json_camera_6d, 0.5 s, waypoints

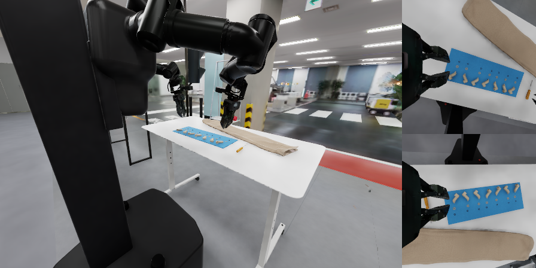R 143 -41 873, -17 85 49, 78 -19 60, 18. L -144 -141 1151, 18 97 16, -44 22 -87, 30. Camera 361, 0 -94 -33
{"right": {"position": [0.143, -0.041, 0.873], "rotation": [-0.608, -0.486, 0.628, 0.775, -0.194, 0.601], "gripper": 0.018}, "left": {"position": [-0.144, -0.141, 1.151], "rotation": [0.883, -0.084, -0.462, -0.435, 0.223, -0.872], "gripper": 0.030}}

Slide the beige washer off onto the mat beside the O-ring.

{"right": {"position": [0.143, -0.041, 0.873], "rotation": [-0.608, -0.486, 0.628, 0.776, -0.195, 0.600], "gripper": 0.019}, "left": {"position": [-0.146, -0.140, 1.149], "rotation": [0.879, -0.080, -0.470, -0.446, 0.214, -0.869], "gripper": 0.030}}
